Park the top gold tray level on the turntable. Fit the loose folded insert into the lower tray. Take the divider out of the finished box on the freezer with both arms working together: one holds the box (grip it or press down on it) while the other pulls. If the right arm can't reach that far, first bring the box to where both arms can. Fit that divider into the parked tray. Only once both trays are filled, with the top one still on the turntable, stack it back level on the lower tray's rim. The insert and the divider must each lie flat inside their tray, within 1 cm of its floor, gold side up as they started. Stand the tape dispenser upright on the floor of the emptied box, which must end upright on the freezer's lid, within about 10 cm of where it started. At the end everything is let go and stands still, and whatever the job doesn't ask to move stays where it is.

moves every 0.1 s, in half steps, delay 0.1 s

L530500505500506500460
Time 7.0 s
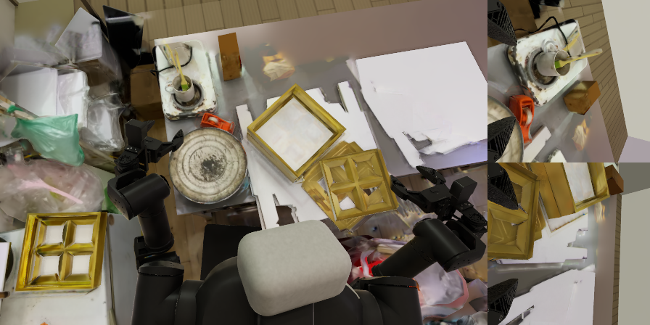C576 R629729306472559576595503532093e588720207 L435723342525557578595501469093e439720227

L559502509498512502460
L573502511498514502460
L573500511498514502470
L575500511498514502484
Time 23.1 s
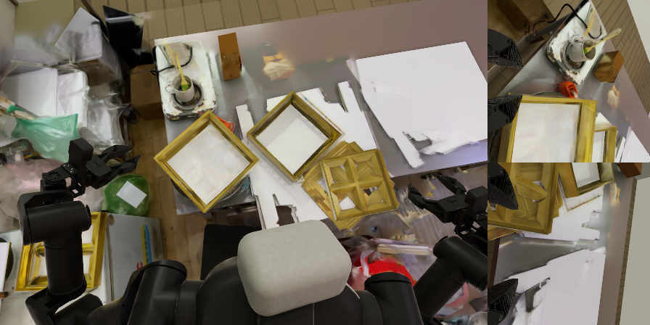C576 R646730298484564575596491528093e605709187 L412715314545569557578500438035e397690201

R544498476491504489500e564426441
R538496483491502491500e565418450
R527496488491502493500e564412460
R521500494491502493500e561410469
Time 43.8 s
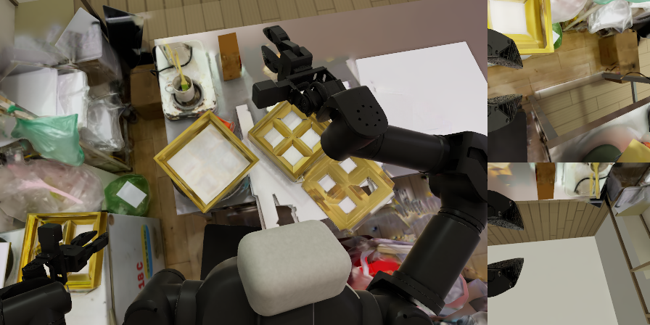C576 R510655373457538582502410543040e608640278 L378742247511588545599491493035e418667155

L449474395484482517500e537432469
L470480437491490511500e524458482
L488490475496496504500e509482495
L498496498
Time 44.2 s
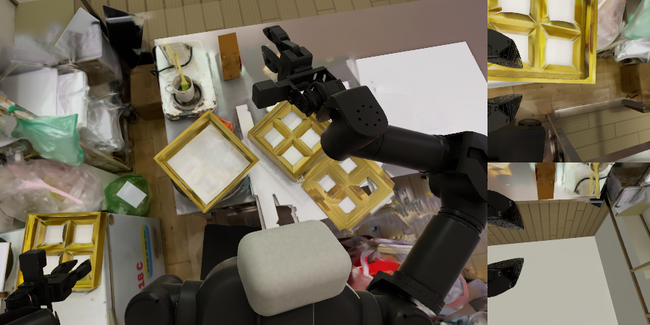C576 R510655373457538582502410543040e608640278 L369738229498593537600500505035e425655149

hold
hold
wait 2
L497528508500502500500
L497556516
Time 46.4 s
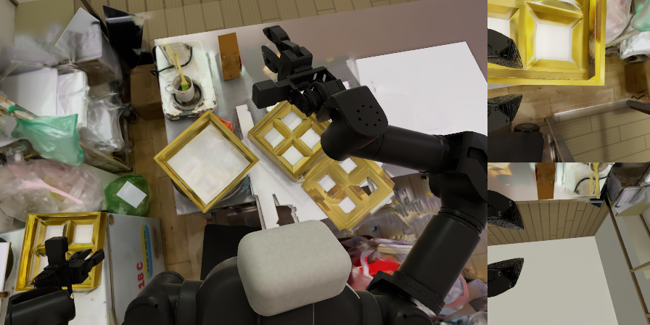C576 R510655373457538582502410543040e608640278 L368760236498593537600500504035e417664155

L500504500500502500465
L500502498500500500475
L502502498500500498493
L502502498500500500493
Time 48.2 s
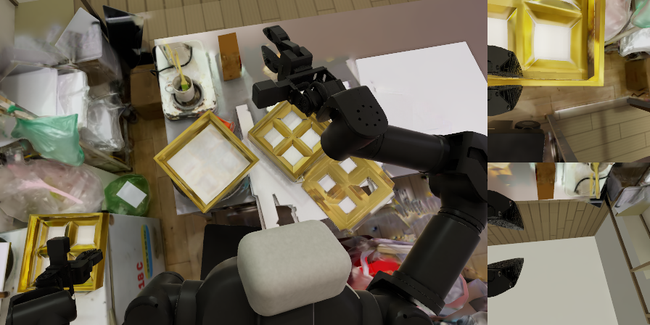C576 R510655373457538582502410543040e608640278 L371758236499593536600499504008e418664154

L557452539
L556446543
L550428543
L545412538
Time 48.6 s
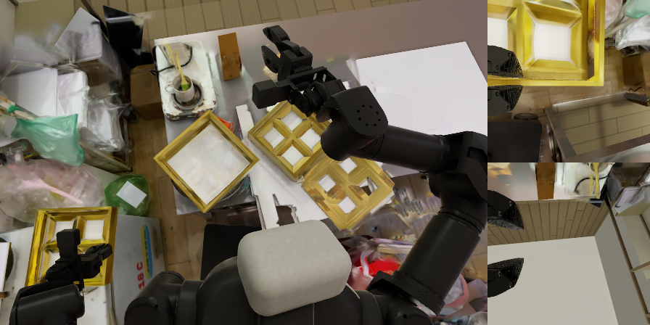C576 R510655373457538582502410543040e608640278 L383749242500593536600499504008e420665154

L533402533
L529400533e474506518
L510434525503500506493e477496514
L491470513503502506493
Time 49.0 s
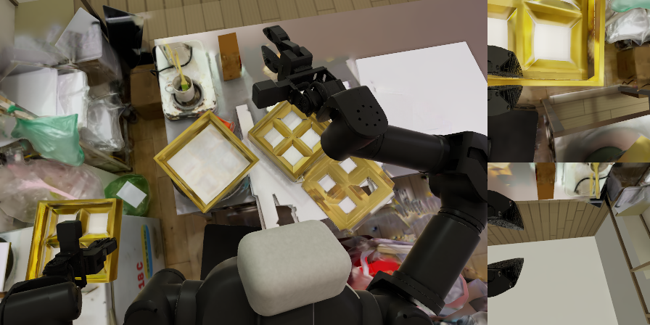C576 R510655373457538582502410543040e608640278 L392733247500593536600498504008e418667155

L494492503
L496496500
L496496500
L498496502e500508504
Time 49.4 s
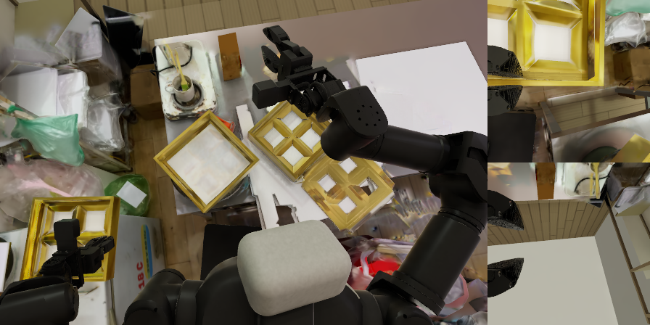C576 R510655373457538582502410543040e608640278 L391731248499593537600500503008e417665156

L498496502e498508504
L500498504
hold
hold
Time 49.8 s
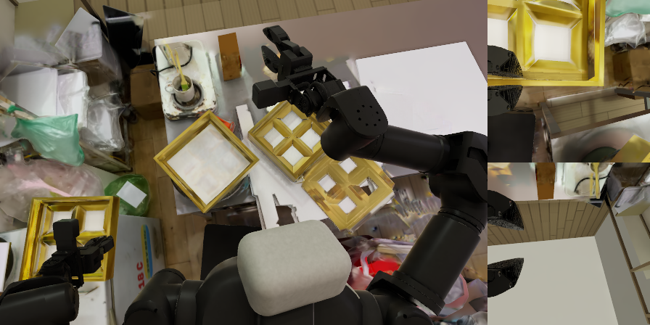C576 R510655373457538582502410543040e608640278 L391731248499593537600500503008e417666156

hold
hold
hold
L500500502e496504504
L497498514500504502493e487504509
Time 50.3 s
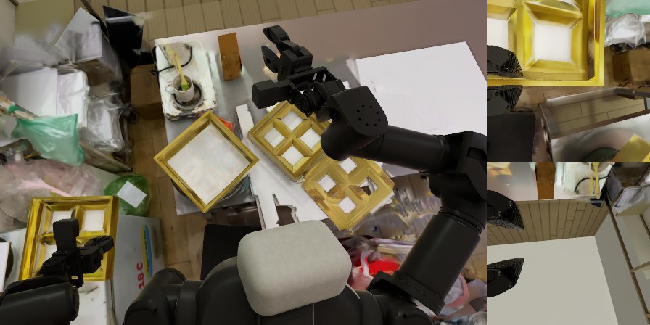C576 R510655373457538582502410543040e608640278 L391731248499593537600500503008e416666156

L491496531501508506493e474500518
L488496547503512508493e464496525
L490494561505516510493e455494534
L489492575505520514493e446492543
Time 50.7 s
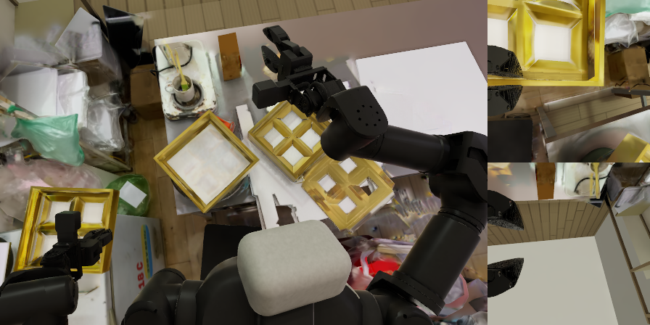C576 R510655373457538582502410543040e608640278 L389730255497592539600505496008e411666160

L492490590505524514493e437488557
L499488604507528517493e434486566
L506488615508530519493e433484576
L517486624510532519493e434480586
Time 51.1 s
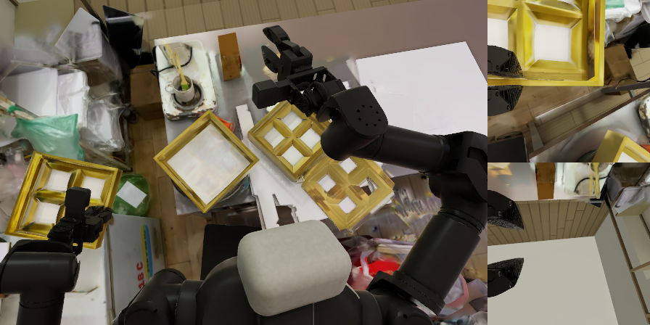C576 R510655373457538582502410543040e608640278 L388727274493590544596517480008e399664172

L528484633510534519493e437478599
L542484636510534521493e440474611
L560482640512536521493e449470620
L578480642514540521493e458468627
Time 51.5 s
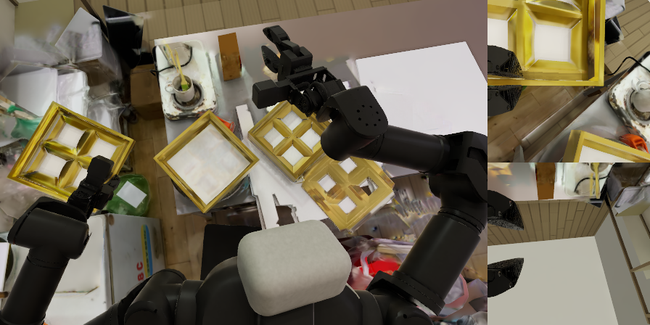C576 R510655373457538582502410543040e608640278 L394723301491584553586534461008e387659192

L590482639514540521493e470468632
L605486630514540519493e484466637
L619484623516540520493e496464638
L632486614516540520493e509464639
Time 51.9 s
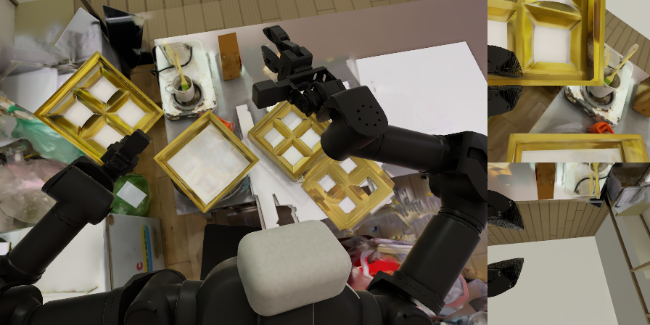C576 R510655373457538582502410543040e608640278 L413719328496576565566551445008e382652218

L645492602516540518493e524466639
L654490590519540516493e536468634
L656494572517540516493e547464627
L655494558517538516493e558466618
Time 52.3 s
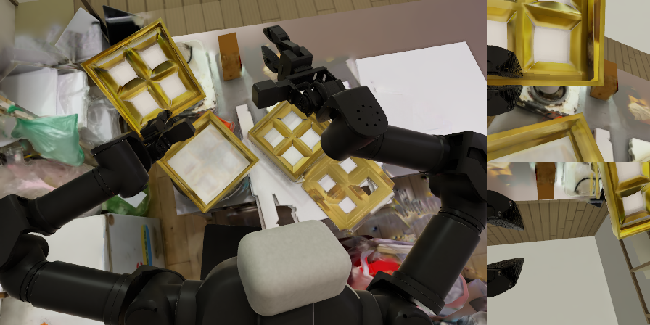C576 R510655373457538582502410543040e608640278 L443716348507567574542565437008e387646245

L656498546519536514493e564470610
L656500532517536512493e571474599
L647508515515534511493e572476587
L636506508515530509493e574480575
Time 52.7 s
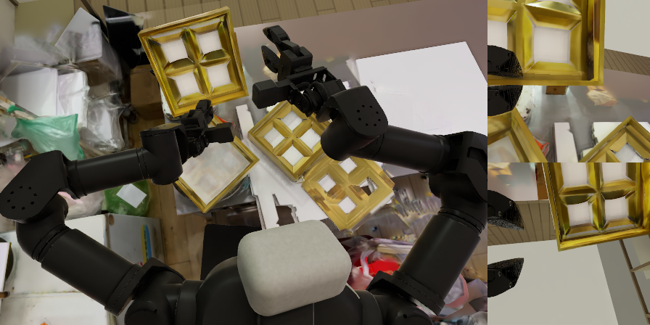C576 R510655373457538582502410543040e608640278 L474715356521558579520576438008e399640265

L627508499513528507493e572482565
L613508494512526505493e567484554
L597508489510524505493e562488544
L581506489510520505493e553490535
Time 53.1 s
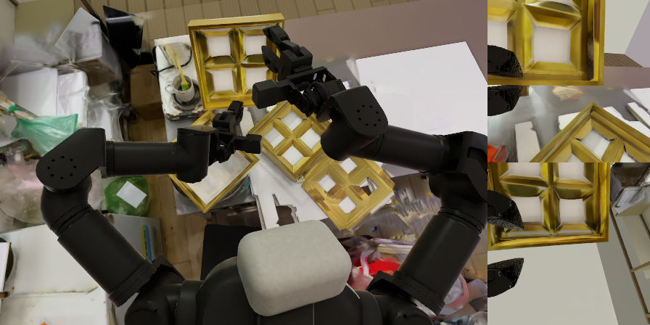C576 R510655373457538582502410543040e608640278 L499716356534552578505582443008e413636278

L565504492508514503493e546494526
L545504494506510503493e534496519
L524504496504506502493e519498510
L508502501e508500505
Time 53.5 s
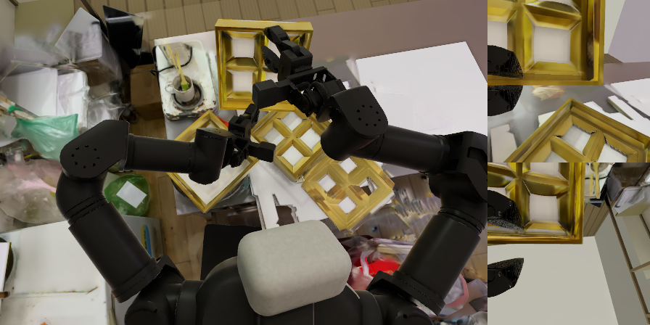C576 R510655373457538582502410543040e608640278 L511717354540550577498584446008e421635283

hold
L498500504
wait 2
R501506510500500500505
R502514518500500500505
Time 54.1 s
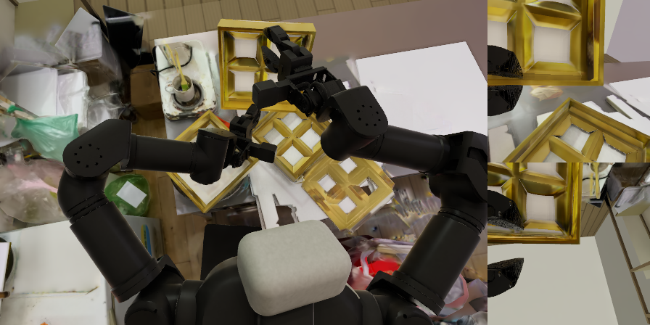C576 R510655374457538582502410543040e608640278 L512717354541549577497585447008e422635283

R506520525
R502522524
R501512516
R501514514
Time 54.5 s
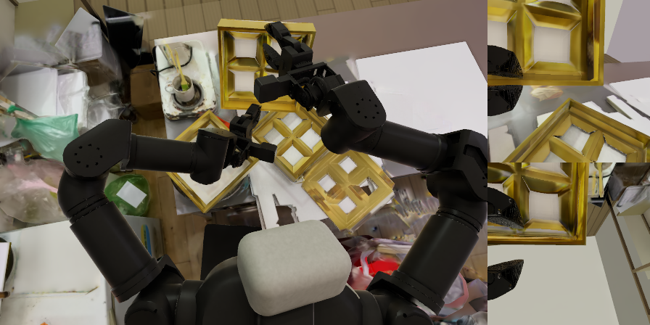C576 R511658378457538582502410543044e607641278 L512717354541549577497585447008e422635283

R500514518
R504520524500502500500
R502520524
R499512514
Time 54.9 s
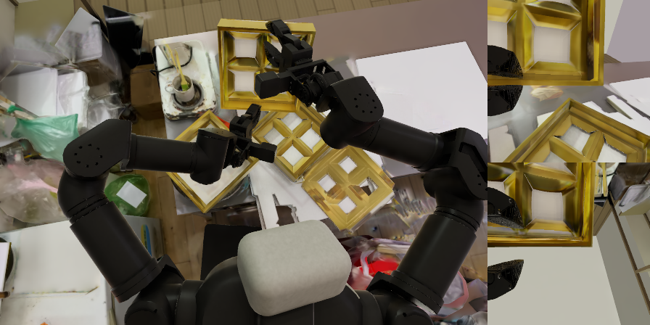C576 R512661382457538582503410543044e606642279 L512717354541549577497585447008e422635283

R501514514
R498514520
R500516520
R500516520
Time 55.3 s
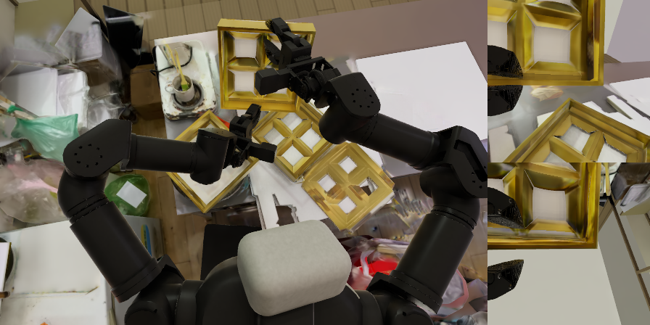C576 R512663386458538582503410543044e605644279 L512717354541549577497585447008e422635283

R498514524
R498516522
R499504516500500500491
R499492512500500500491
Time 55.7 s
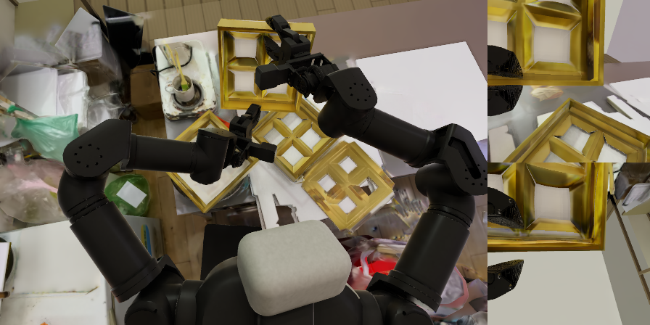C576 R512666390458538582503410543043e604645280 L512717354541549577497585447008e422635283

R497486508500500500485
R495484506500500500489
R495486493500500500491
R495486484500500500495
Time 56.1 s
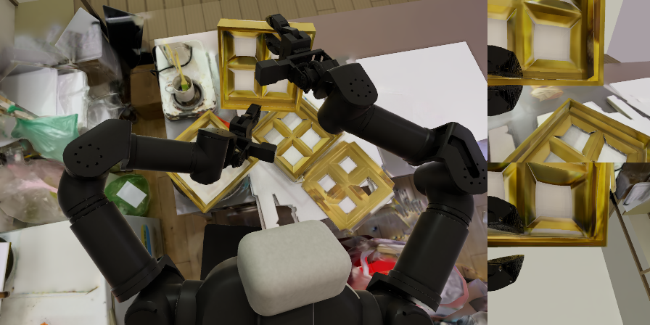C576 R513665391458538582503410543029e603644280 L512717354541549577497585447008e422635283

R495488484
R497488486
R499488486
R497488484
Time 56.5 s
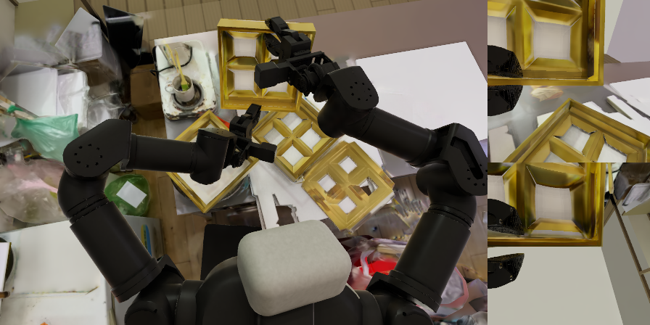C576 R512663388458538582503410543026e604643280 L512717354541549577497585447008e422635283

R497488486
R497490486
R497490488
R499490488
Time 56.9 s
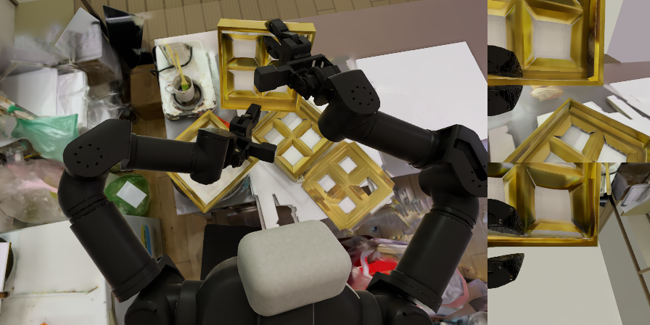C576 R512662386458538582503410543026e605643280 L512717354541549577497585447008e422635283

R499490490502500502495
R499490490502500502495
R499492490
R497494490
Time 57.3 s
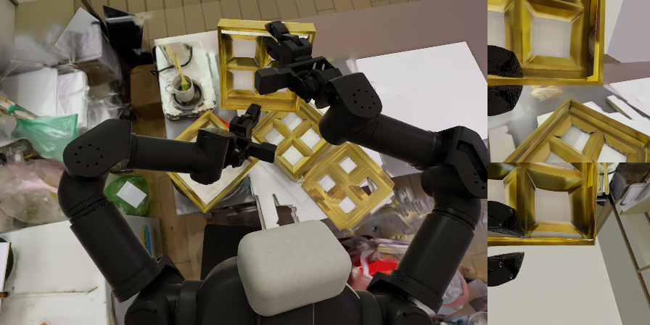C576 R512661384458538582503410543022e606643279 L512717354541549577497585447008e422635283

R497494492
R499496492500498500492
R499498492500500500492
R499500494500500500494
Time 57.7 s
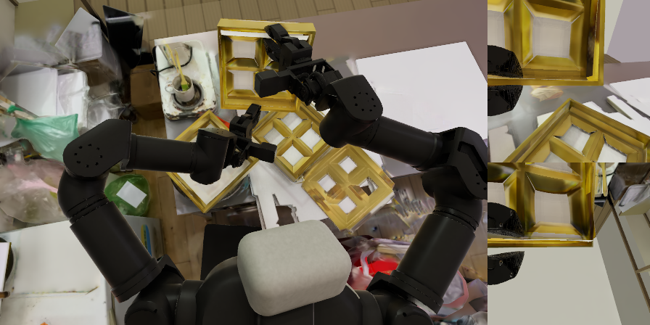C576 R512661382458538582503410543018e606643279 L512717354541549577497585447008e422635283

R495500491502498500492
R495500491502498500494
R499504494500500500488
R498504496500500500492
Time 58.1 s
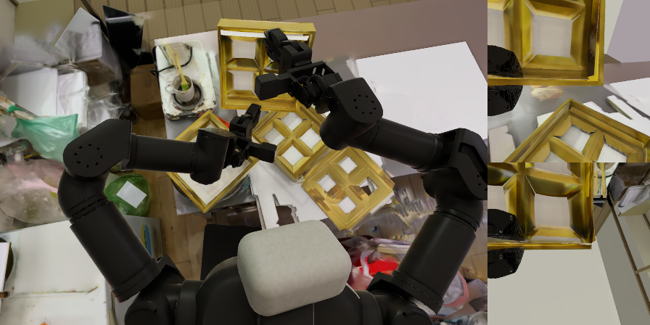C576 R512661381457538582503410543009e607643278 L512717354541549577497585447008e422635283

hold
hold
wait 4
R499498488508500499499
R498496476516500499499
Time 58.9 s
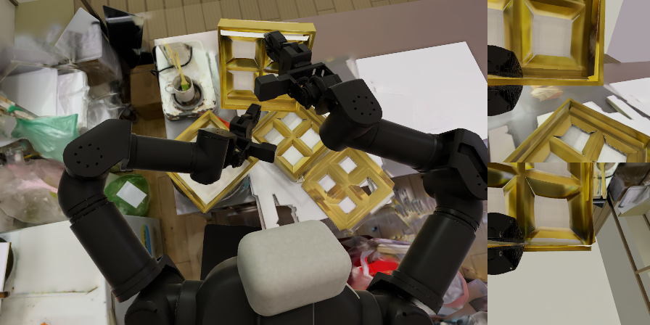C576 R512662380457538582503410543002e607643278 L512717354541549577497585447008e422635283

R498500478512500499499
R498500478510500499499
R498498474514500499499
R498500480510498499499
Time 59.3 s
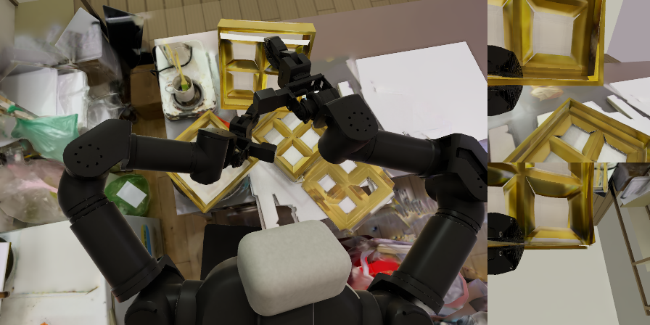C576 R511660376458530586503406534002e609645277 L512717354541549577497585447008e422635283

R499494490
R500480498502500500499
R500470500
R500476500
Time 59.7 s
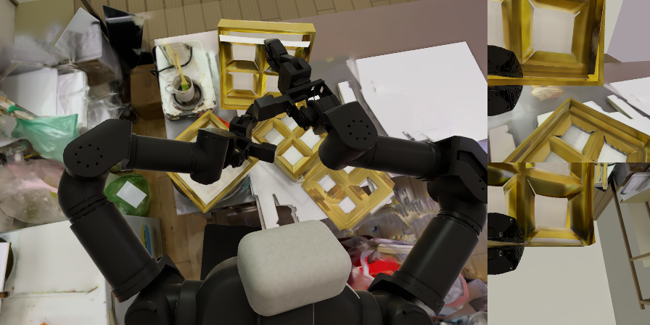C576 R511658374458525587502404529002e610645277 L512717354541549577497585447008e422635283

R500474502
R500472502496500500499
R500464502
R498460500496500500499
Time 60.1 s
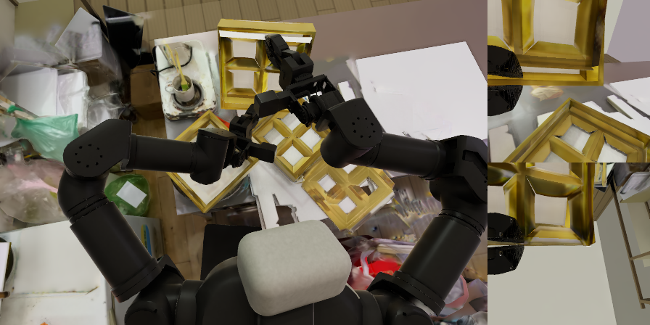C576 R512653374458527587502405530002e610642277 L512717354541549577497585447008e422635283

R498474500
R498470500498500502499
R500474500494500501499
R498464500494500501499
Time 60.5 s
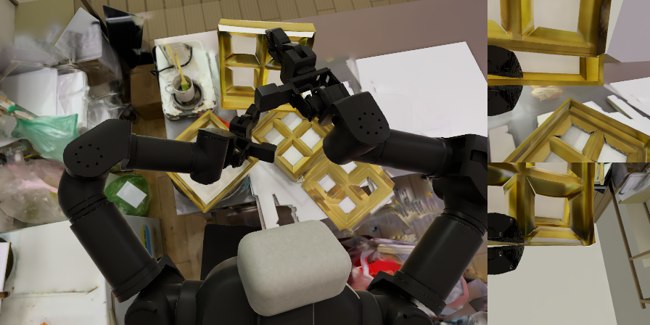C576 R511649374458529586502406533002e609639277 L512717354541549577497585447008e422635283

R498462500496500500499
R498468498496500500499
R498470498496500500499
R498468498494500501499
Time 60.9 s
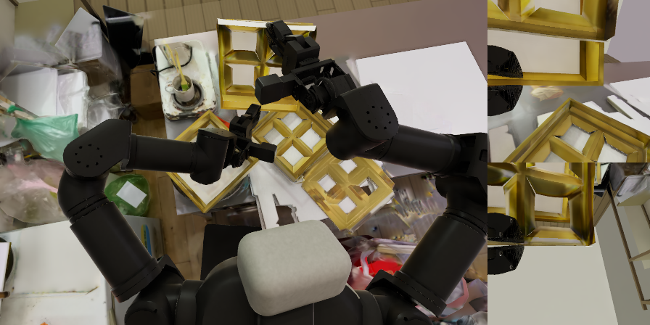C576 R511644373458532585502407536002e608636277 L512717354541549577497585447008e422635283

R498464500494500501499
R500462500494500501499
R498468498
R498480500
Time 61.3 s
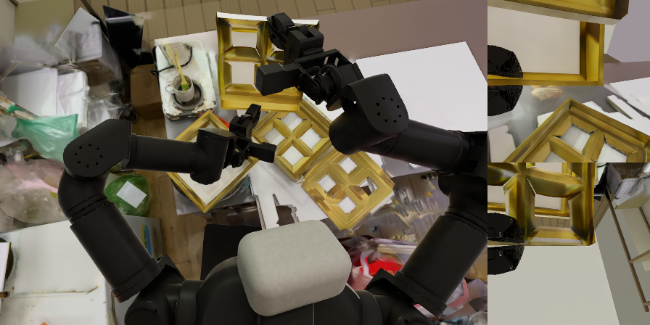C576 R511638373457536583503409541002e607632277 L512717354541549577497585447008e422635283

R498494500
hold
hold
L496500502e496500498
L482500504498496500493e489502493
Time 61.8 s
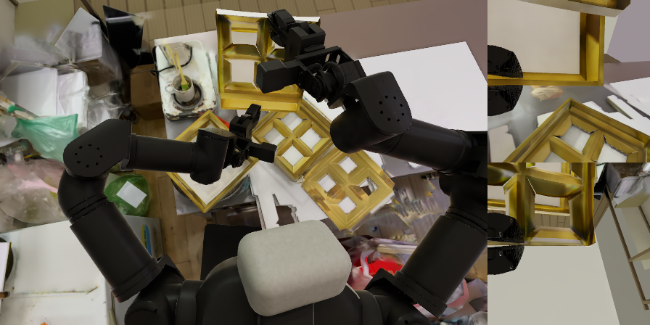C576 R511636373457536583503409541002e607631276 L512717354541549577497585447008e422635283

L461500507494490499493e475504488
L443500509492486497493e464506479
L427498511490482495493e453510470
L405500509488478497493e441512461
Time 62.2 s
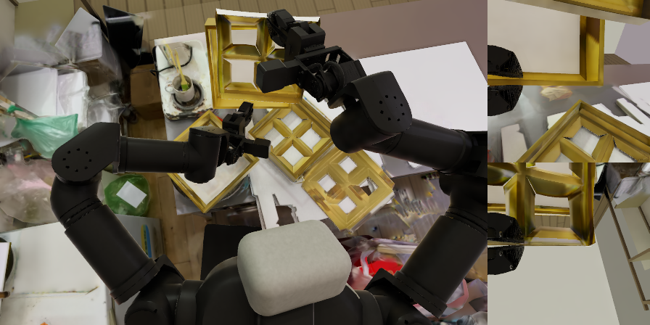C576 R511636373457536583503409541002e607630276 L503717356536551578502583444008e416636280

L391498508488476495493e434514452
L379500501487472493493e429518441
L364500494485468493493e428520431
L357500485485468491493e427522419
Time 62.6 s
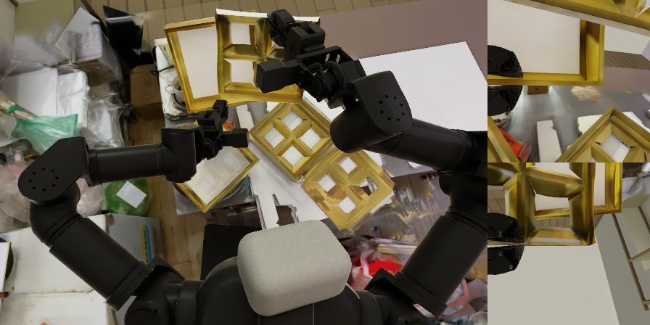C576 R511636373457536583503409541002e607630276 L483717357525556579513579439008e405638272

L348504472483466488493e428526407
L341506462483464488493e433528396
L342506448481462486493e440532388
L344510432481460484493e449534379
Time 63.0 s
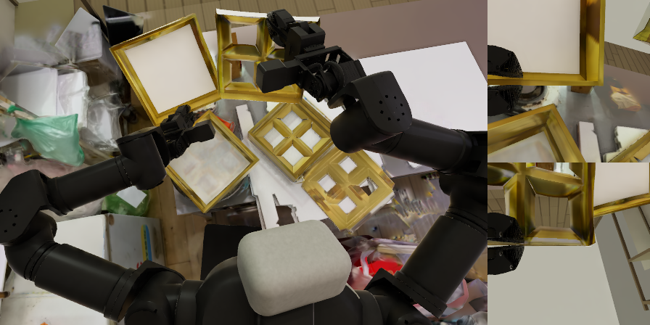C576 R511636373457536583503409541002e607630276 L449718351509566574536568436008e390644251

L349512418481460484493e459534372
L356516403482460482493e472534365
L363516389484460480493e485534360
L376522378484460478493e497538357
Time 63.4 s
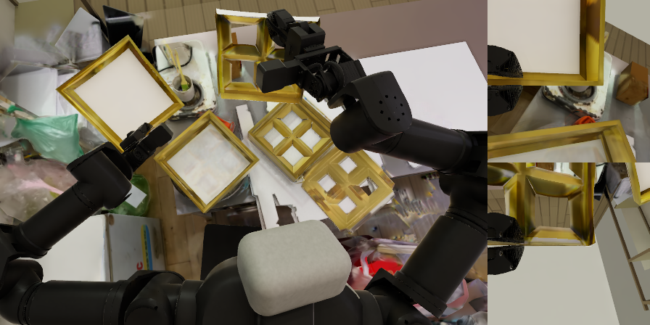C576 R511636373457536583503409541002e607630276 L419721333498575566560554441008e382651225

L389524368482460478493e513536361
L406518365484460478493e524534368
L422518362486460479493e536530371
L438518360488462479493e547528376
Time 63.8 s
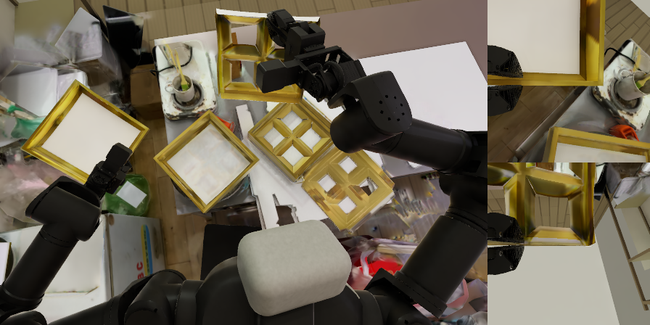C576 R511636373457536583503409541002e607630276 L398726307493584554582536455008e385658198

L452518361488464479493e557526383
L466518364488466479493e564522393
L479516372490468479493e567520404
L491514381492468481493e570516414
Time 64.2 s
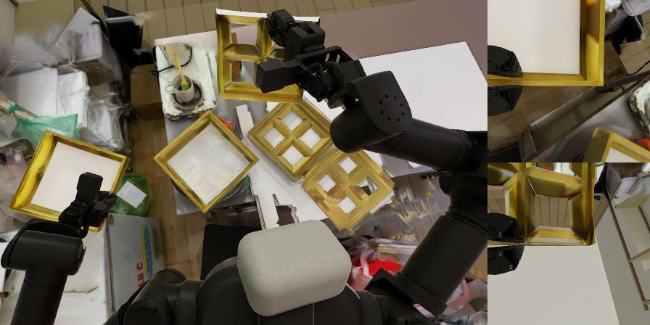C576 R511636373457536583503409541002e607630276 L389729283493589546594522472008e394662178

L498512389493470483493e571514426
L507510404493476483493e568510438
L510508415495478486493e561508449
L510506431495482490493e554506459
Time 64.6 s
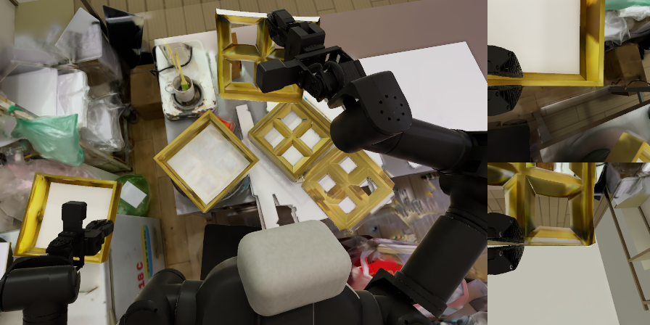C576 R511636373457536583503409541002e607630276 L389732259497592539600507493008e409665162

L511506443497484492493e543504470
L512502461499490492493e532502479
L510502477499494494493e519500488
L503500490e504498496
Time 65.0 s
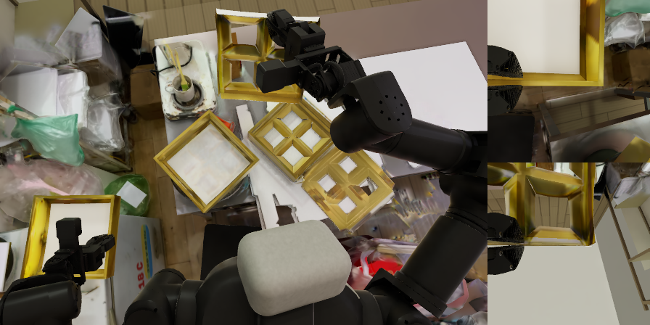C576 R511636373457536583503409541002e607630276 L391733249499593538600501503008e417666156

L502500496
hold
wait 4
L489526493
L475552486
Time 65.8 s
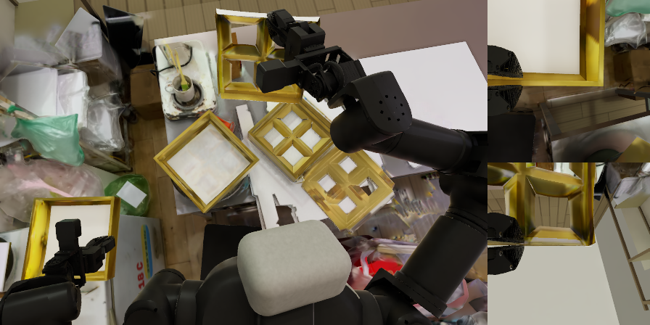C576 R511636373457536583503409541002e607630276 L390734248498593538600501503008e418666155

L478564478
L476562476e499470494
L470562475e494474497
L468556473
